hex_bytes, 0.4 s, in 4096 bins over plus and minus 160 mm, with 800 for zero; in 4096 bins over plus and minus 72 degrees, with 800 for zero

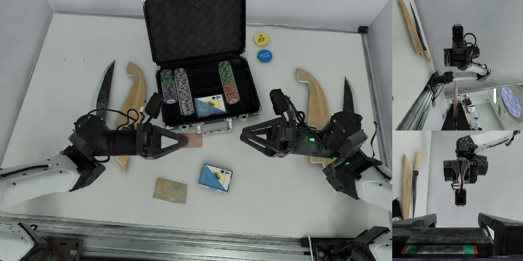R 115 608 241, -99 5 15, -7 -98 -16, 58. L -30 615 228, 100 -2 1, -2 -98 -18, 4. Camera 851, 0 92 38, 100 0 0

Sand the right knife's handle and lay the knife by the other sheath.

6835CE434A5169C8286097718EB88481A853BE6FFF
